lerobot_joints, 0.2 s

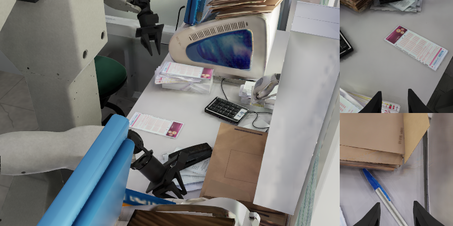R joints 5 -48 33 111 -55 -26 -39, 499 -268 61, 75 -4 -66, 6 -99 12, 34. L joints -58 28 23 -136 7 14 50, 239 247 176, 48 -67 -57, -82 -58 -2, 27. Camera 705 -997 989, -24 73 -64, 95 31 0
{"right_j1.pos": 4.5, "right_j2.pos": -48.0, "right_j3.pos": 32.7, "right_j4.pos": 110.7, "right_j5.pos": -55.5, "right_j6.pos": -26.0, "right_j7.pos": -38.9, "right_grip.pos": 38, "left_j1.pos": -58.3, "left_j2.pos": 27.8, "left_j3.pos": 22.7, "left_j4.pos": -135.6, "left_j5.pos": 6.8, "left_j6.pos": 13.9, "left_j7.pos": 49.8, "left_grip.pos": 30}

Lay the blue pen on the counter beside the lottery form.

{"right_j1.pos": 4.5, "right_j2.pos": -48.0, "right_j3.pos": 32.7, "right_j4.pos": 110.9, "right_j5.pos": -56.1, "right_j6.pos": -26.6, "right_j7.pos": -38.6, "right_grip.pos": 37, "left_j1.pos": -58.3, "left_j2.pos": 27.8, "left_j3.pos": 22.7, "left_j4.pos": -135.6, "left_j5.pos": 6.8, "left_j6.pos": 13.9, "left_j7.pos": 49.8, "left_grip.pos": 30}
